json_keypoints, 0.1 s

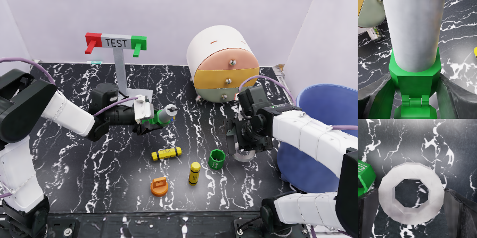R 233 -258 72, 50 -2 -87, 11 -99 9, 72. L 324 5 98, 21 -96 -19, -87 -10 -48, 46. Camera -254 -10 708, 69 -6 -72, -2 -100 6
{"right": {"points": [173.0, -255.6, 175.6, 227.9, -213.0, 67.5, 237.6, -304.0, 75.6]}, "left": {"points": [299.0, 120.5, 120.9, 295.5, 2.2, 82.2, 353.2, 8.7, 113.6]}}

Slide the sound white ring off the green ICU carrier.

{"right": {"points": [191.8, -266.4, 156.7, 261.3, -257.8, 55.9, 250.0, -307.5, 56.8]}, "left": {"points": [299.0, 120.5, 120.9, 300.3, 2.8, 84.7, 348.6, 8.2, 111.0]}}
